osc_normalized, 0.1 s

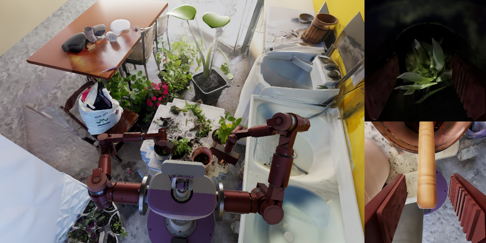R 314 -254 137, -8 3 -100, -42 -91 1, 36. L 413 152 37, 0 0 -100, -49 -87 0, 45. Camera -193 -12 1383, 55 4 -84, 8 -100 1

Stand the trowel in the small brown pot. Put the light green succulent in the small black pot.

[0.000, 0.000, 0.000, 0.000, 0.000, 0.000, 0.21, 0.000, 0.000, 0.000, 0.000, 0.000, 0.000, -0.19]
